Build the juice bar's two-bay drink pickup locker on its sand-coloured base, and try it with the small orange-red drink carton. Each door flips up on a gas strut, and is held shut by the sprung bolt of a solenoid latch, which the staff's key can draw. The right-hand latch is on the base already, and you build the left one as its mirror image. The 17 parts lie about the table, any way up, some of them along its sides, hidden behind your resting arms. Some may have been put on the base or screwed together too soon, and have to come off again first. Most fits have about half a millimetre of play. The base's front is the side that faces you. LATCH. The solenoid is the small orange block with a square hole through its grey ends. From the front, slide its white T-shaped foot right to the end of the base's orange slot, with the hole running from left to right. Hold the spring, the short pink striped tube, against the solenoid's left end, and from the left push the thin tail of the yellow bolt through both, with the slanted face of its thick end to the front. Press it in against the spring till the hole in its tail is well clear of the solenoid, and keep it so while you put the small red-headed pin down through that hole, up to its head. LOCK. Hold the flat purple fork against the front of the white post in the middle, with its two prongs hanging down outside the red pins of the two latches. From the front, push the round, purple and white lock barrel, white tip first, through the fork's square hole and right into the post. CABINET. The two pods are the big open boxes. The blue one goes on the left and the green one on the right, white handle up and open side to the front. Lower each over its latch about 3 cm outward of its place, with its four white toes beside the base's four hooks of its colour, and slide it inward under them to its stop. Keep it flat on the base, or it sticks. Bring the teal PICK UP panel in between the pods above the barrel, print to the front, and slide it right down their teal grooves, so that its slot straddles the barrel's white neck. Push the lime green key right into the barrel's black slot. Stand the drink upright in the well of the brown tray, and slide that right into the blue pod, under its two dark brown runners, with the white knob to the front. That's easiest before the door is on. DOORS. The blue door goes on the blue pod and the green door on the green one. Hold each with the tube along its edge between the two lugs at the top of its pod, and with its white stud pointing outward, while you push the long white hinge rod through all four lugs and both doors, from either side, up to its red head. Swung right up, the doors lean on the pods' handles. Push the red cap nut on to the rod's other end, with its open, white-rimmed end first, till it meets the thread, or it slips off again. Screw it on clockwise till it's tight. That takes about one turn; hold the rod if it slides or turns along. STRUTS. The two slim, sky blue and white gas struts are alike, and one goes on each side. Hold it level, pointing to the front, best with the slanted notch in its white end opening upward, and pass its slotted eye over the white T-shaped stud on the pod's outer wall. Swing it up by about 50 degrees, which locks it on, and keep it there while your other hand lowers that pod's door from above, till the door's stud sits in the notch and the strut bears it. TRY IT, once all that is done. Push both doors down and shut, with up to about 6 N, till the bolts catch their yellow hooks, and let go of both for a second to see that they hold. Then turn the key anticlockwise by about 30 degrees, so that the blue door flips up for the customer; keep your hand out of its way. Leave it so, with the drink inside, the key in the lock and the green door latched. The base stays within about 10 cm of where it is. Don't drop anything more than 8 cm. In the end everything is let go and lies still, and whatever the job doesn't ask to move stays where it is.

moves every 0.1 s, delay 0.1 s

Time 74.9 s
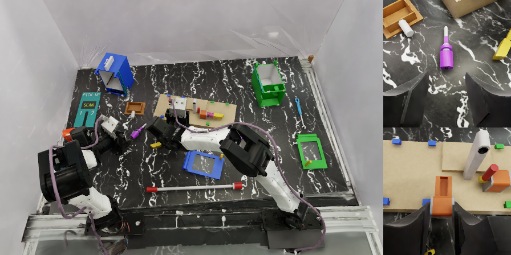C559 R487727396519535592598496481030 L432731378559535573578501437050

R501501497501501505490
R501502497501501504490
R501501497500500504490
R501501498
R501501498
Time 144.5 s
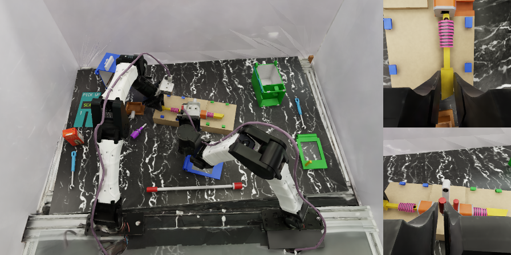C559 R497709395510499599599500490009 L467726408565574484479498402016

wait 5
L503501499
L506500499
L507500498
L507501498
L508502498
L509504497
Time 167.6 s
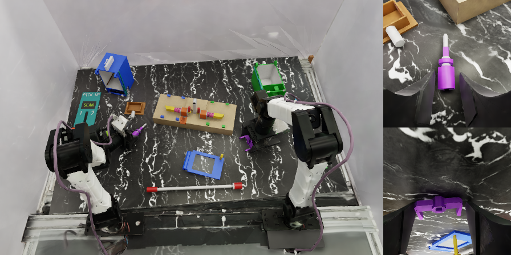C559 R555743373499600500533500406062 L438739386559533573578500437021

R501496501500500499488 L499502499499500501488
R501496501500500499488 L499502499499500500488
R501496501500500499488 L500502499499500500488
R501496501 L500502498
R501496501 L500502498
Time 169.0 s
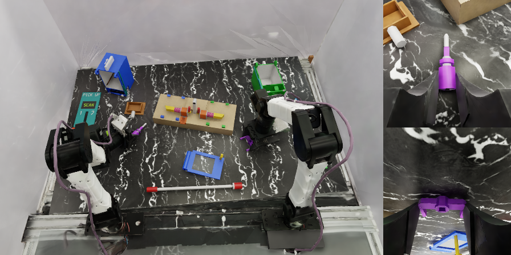C559 R555743373501600500533500406062 L438739386559533573578500437021

R499498501 L500501498
R499498501 L500501498
R499498501 L500501498
R499498501 L500501499
R499499500 L500501499
R499499500
L500501499
hold
R498484500502498500490 L501486499
R497470499502497500490 L502472498501501501490
R497468500506492498490 L510462492506505503490
R497472501510487496490 L519453491514510505490
R498485497508487495490 L520460494516510504490
R499495495508484493490 L526463491519513505490
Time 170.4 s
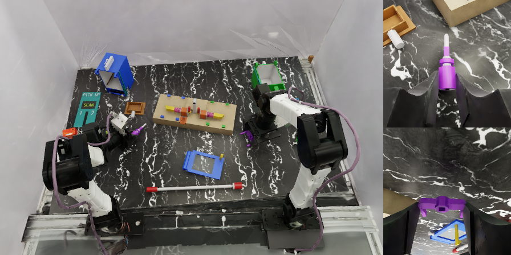C559 R554733375501600508540507409062 L441732381560536571576503435021

R501501493508483491490 L529461490522515506490
R503504494507485492490 L525463494521514505490
R501501498510484492490 L527455495524516505490
R501500502513482492490 L529453493525517505490
R501501502511485493490 L527460492522515504490
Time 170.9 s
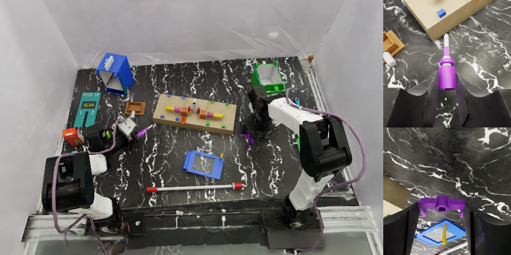C559 R553732373505599515554510416062 L447726377565532569568515428021

R500500502513484492490 L530457489524517504490
R499500505514483492490 L531456488524517505490
R500501504512486493490 L527462490521515504490
R500500505513484493490 L530458488523517504490
R500499507515483492490 L530458487523517504490
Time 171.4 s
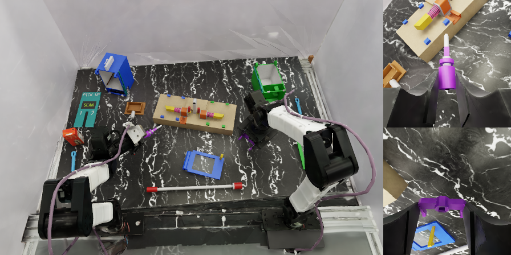C559 R552731372507596527569515429062 L456716372573526563555534423021

R500501505512486493490 L526465488519515503490
R498499506514484492490 L529460486521516504490
R498498509515483492490 L530458484522517504490
R500500506513486493490 L526462488520515503490
R499497507514484493490 L527456488523515503490
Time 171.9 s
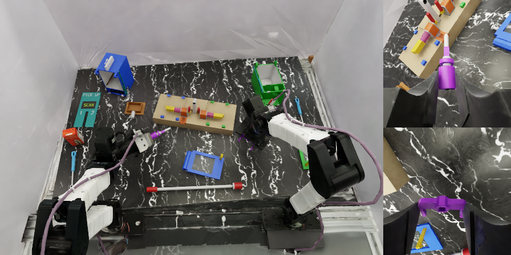C559 R552731371507592540582518445062 L465709365580523555539548422021

R498496509516483493490 L529452489524516504490
R498498507514486493490 L527454492522514502490
R497497507515484493490 L528447492525514502490
R496495509516483492490 L527448491525514503490
R496495508518480492490 L531446488526515504490
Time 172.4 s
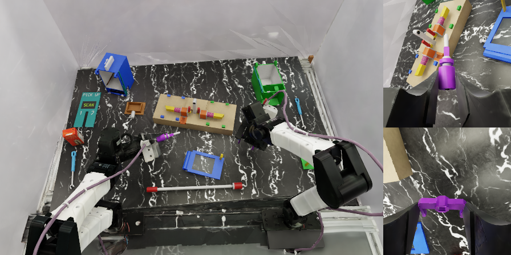C559 R551730371503585552592518465062 L474702359587523543521563425022

R494493508519479491490 L531442488528516503490
R493491509521478492490 L528445489526514502490
R492490510521478492490 L526450490524513502490
R491488510522478492490 L526455493521510500490
R490487510522478492490 L527457496519508499490
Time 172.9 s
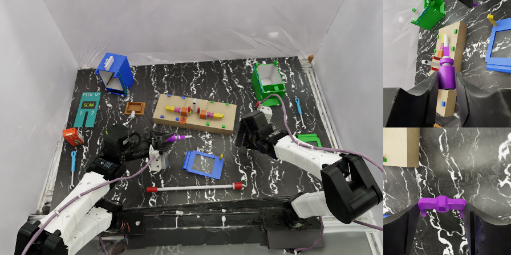C559 R550729370494575566599514493062 L484692353592524531502577436022

R488485510522477493490 L520463500516505497490
R487484509522477494490 L514466504513503495490
R485483508522477495490 L508467507512501494490
R482482506522476495490 L507467506511501493490
R479480504523476496490 L508466505511502493490
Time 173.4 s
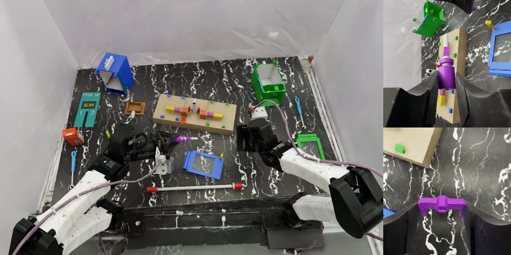C559 R548726370482562576598504520062 L487691352592525530498580440021

R479479503523476496490 L508466504511503493490
R478477502523476497490 L508467504510503493490
R477476502523475497490 L507472503509502493490
R476475501523475498490 L506480501507502495490
R475474500523475498490 L504488500505502496490
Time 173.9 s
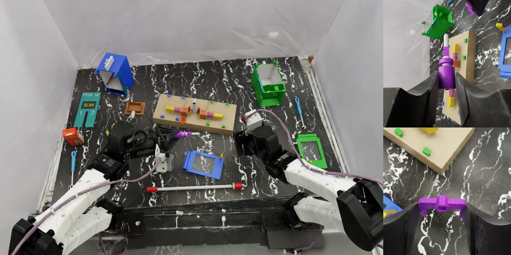C559 R543721369467550580591493542062 L488686353593521531500583445022

R474473498523475499490 L502492500503501497490
R473471497524475499490 L501495500
R473470495524475499490
R473470494524475499490 L499502500
R472469493524475499490 L499504500
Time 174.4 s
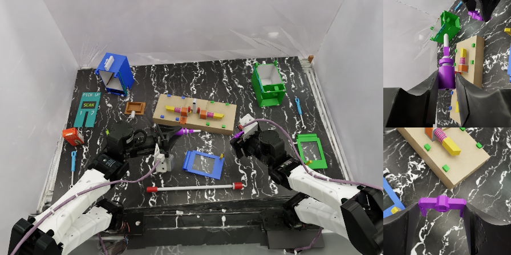C559 R537715368448535578577480561062 L490682353594516530502586449022

R472469492524474500490 L499504500
R473470491524474500490 L499504500
R474470491524475500490 L499504500
R474470490524475500490 L499504500
R477471490524476500490 L499504500
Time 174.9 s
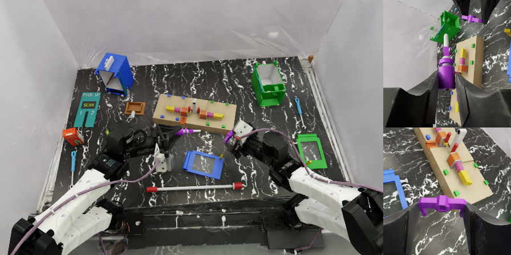C559 R529707365428522566557464574062 L490682353594516530502586448022

R478472490523476499490 L499504500
R478472490523476499490 L499504500
R477471490524475499490 L499504500
R476467491525475500490 L499504500
R476462492526475501490 L499504500
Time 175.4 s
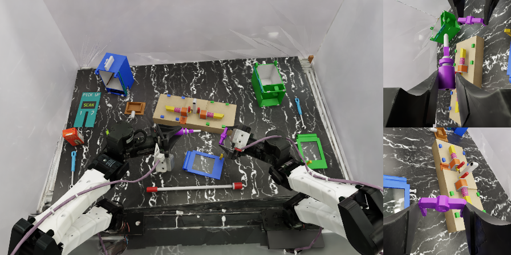C559 R522702361413514547535449579062 L490682353594516530502586448022

R476460492526475501490 L499503500
R477461491526475501490
R478464490525476501490
R480468490524477501490
R482472491522479501490
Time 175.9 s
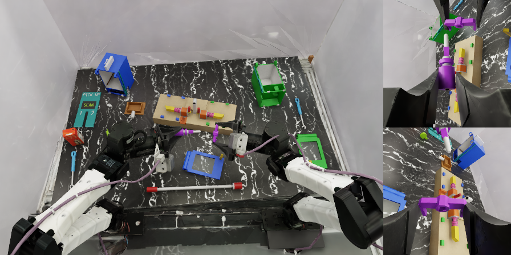C559 R514692358403506522511431571062 L490683353594516530502585448022

R485476492520482501490
R488480493517485501490
R490484494514487500490
R491487495512489500490
R492490495510489500490
